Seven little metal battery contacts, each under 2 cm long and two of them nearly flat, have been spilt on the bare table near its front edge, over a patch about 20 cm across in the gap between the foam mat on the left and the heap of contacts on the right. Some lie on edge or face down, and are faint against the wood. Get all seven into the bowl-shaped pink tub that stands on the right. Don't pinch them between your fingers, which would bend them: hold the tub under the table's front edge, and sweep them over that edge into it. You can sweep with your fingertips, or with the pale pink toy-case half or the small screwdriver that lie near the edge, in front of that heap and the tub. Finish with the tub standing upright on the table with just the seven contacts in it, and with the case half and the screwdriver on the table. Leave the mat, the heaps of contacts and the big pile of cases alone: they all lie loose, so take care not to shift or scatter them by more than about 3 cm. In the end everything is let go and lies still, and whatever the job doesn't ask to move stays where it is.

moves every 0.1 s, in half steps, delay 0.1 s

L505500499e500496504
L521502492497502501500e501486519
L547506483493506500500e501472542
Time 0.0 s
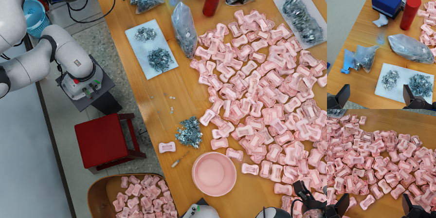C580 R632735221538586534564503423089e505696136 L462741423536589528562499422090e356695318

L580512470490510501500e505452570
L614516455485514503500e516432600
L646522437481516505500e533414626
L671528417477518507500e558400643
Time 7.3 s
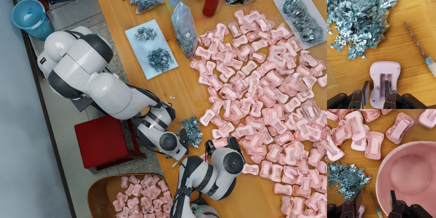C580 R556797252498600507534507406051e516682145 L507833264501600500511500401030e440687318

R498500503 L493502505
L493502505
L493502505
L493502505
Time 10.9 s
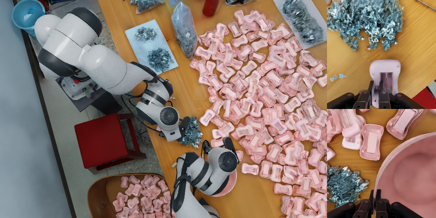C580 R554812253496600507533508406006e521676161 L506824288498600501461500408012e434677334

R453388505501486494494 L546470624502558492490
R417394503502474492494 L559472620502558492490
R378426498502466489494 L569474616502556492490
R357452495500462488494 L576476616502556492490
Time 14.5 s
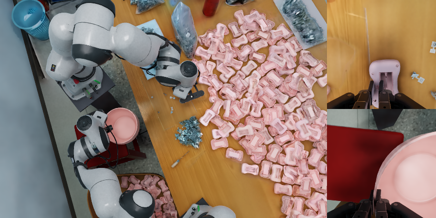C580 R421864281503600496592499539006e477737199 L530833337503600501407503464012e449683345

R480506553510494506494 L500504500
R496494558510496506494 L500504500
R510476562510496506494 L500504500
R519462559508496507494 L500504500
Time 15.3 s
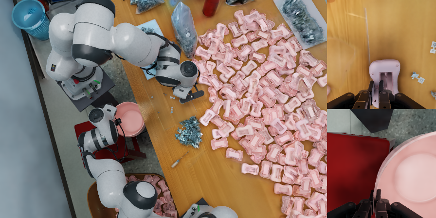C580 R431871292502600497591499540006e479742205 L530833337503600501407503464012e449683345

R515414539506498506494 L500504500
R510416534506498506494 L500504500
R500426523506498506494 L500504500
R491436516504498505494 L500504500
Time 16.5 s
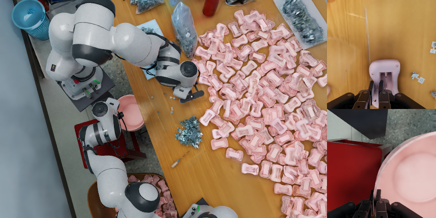C580 R434859299499600500591501541006e480734205 L530833337503600501407503464012e449683345

R509508496 L500504500
R507508500 L500504500
R503506502 L500504500
R500504504 L500504500
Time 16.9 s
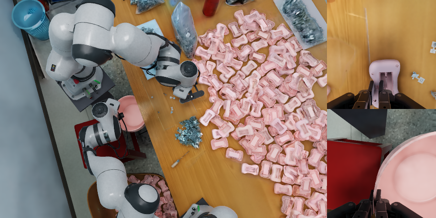C580 R435859298500600499591500541006e480734204 L530833337503600501407503464012e449683345

R500502504 L500504500
R500502504 L500504500
R500502504 L500504500
R500502504 L500504500
R500502504 L500504500
R500502504 L500504500
R500504504 L500504500
R500504504 L500504500
R498504503 L500504500
R498502503 L500504500
R498502503 L500504500
R498502503 L500504500
L500504500
L500504500
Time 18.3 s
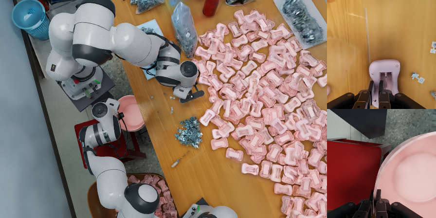C580 R435859298500600500591500541006e480734205 L530833337503600501407503464012e449683345

L500504500
L500504500
L500504500
L490504497
L480502495502502501490
L467500493
L453498489
L437496484
L422492480
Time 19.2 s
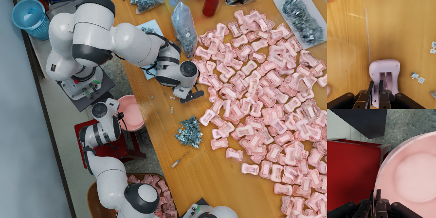C580 R435860298501600500591500542006e480734205 L530833337503600501407503464012e449683345

L406488478
L396484479
L394482482
L397482486
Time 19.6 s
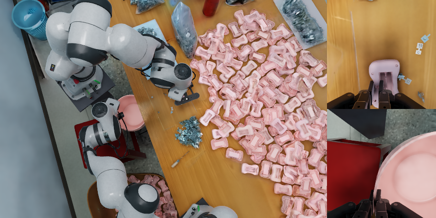C580 R435860299501600500591500541006e480734205 L524833334504600500406504465012e446681345

L399482490
L403480492
L406478491
L406478491
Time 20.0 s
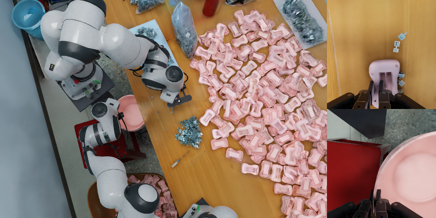C580 R435860298501600500591500541006e480734205 L515833331503600500406503465012e441678345

L407478489
L409478489503496499490
L411476485
L413478486
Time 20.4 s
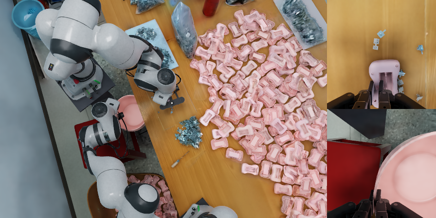C580 R435860298501600500591500541006e480734205 L506833329502600501407503464012e437676345

L414478485501496498490
L417480484501494498490
L416480481501494498490
L418482478500494500490
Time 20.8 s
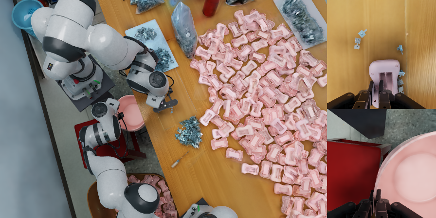C580 R435860298501600500591500541006e480734205 L498833326503600501407503463012e433674345

L418482478500494500490
L417482475500494500490
L417480475501494498490
L416474474501494498490
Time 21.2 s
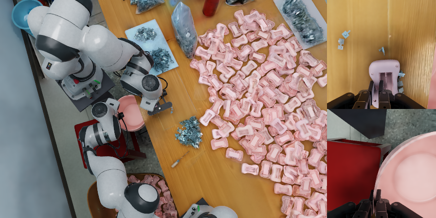C580 R435860298501600500591500541006e480734205 L492833323503600501408503460012e430673345

L403474469503492499490e426474528
L390472462503490499490
L409468473500494500490
L430470485
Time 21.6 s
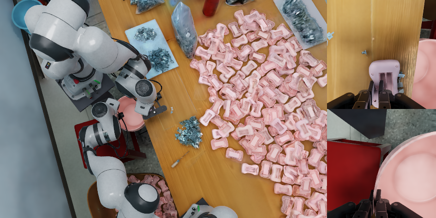C580 R435860298501600500591500541006e480734205 L484833318502600502409503458012e427672345

L447474492499496497490
L454474492499494497490
L457476491
L459474490
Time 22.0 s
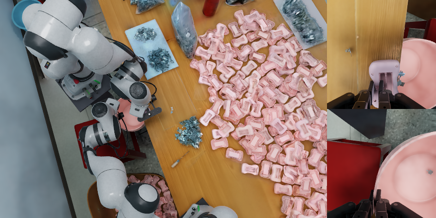C580 R435860298501600500591500541006e480734205 L479833316501600502410502456012e425671345

L461474491
L460476493
L460476493500496496490
L464478495
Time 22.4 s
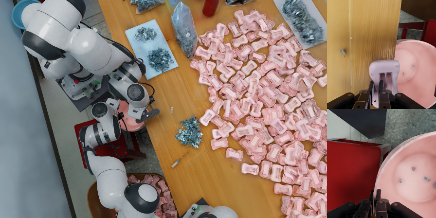C580 R435860298501600500591500541006e480734205 L476833314501600502411502455012e424671345

L466476499
L471476502
L475476504
L475476504
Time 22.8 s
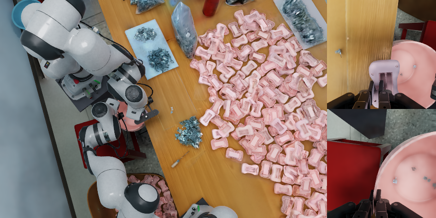C580 R435860298501600500591500541006e480734205 L475833313501600502411502454012e423671345

L500500500500500500490
L500500500
L507500500
L507500500
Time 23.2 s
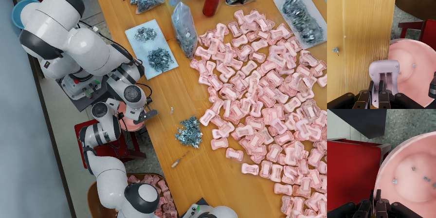C580 R435860298500600500591500541006e480734205 L474833313501600503411502454012e423671345

L507500500
L507500500
L507500500
L507500500
L508500498
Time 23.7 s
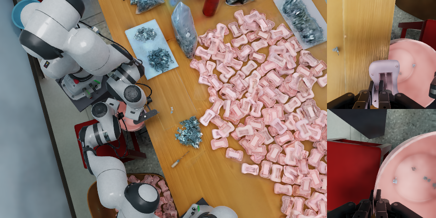C580 R435859298500600500591500541006e480734205 L474833313501600503411502454012e423671345

L506500497
L506500497
L505500496
L505500496
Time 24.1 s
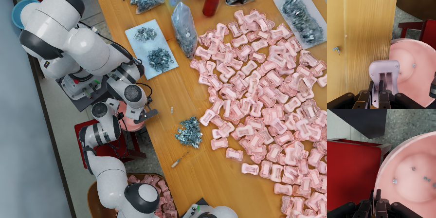C580 R435859298500600500591500541006e480734205 L474833314501600502411502454012e423671345

L505500496
L505500496
L504500498
hold
hold
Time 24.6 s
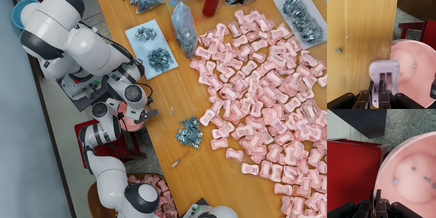C580 R435859298500600500591500541006e480734205 L475833313501600502411502454012e423671345

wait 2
R506500485 L507486504
R512500472 L518472508500504500490
R520498454 L543456521
R525496441 L565442536500508500490
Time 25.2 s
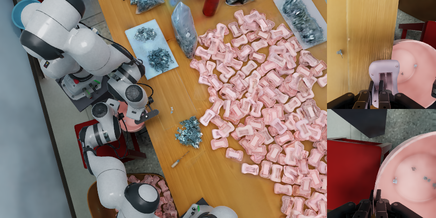C580 R435860297500600499591500541006e480734204 L476833313502600502411502455012e423671345

R528494433 L599444537501508498490
R530494429 L624448533501510498490
R528494436 L641462520501510498490
R527494446 L650478509500512500490
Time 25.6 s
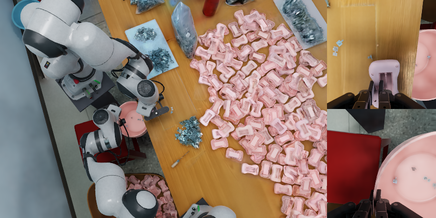C580 R438860289502600499591498540006e479729199 L491827317503600501409503460012e425671346

R518494464501498505494 L654498502502512501490
R511496481503498506494 L658512499502512504490
R506496494503498506494 L649518499504510505490
R503498499503498506494 L640518498504510505490
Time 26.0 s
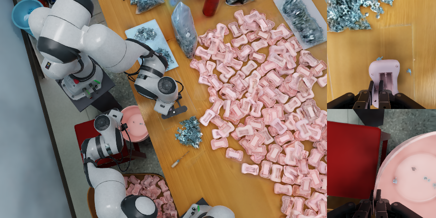C580 R441860283503600498591498541006e479725195 L510824317505600500406505465011e431674344

R500498500503498506494 L610518497502508504490
R500500500503498506494 L585518497502506504490
R500498500503500506494 L546524497
L520528498
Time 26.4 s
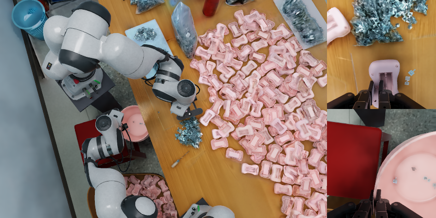C580 R441860283501600499591499542006e479725195 L530827316505600502405505470011e444681338

R501496498 L503524499
R500496500 L498518499
L502512501
L503508502
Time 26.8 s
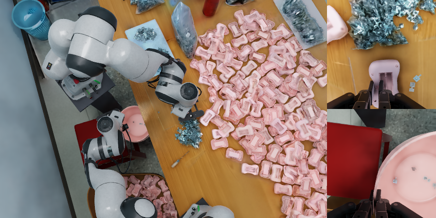C580 R441859283500600500591500541006e479725193 L530832315503600503404504471011e448684336

L503508502
L503508502
L503506502
L502506504
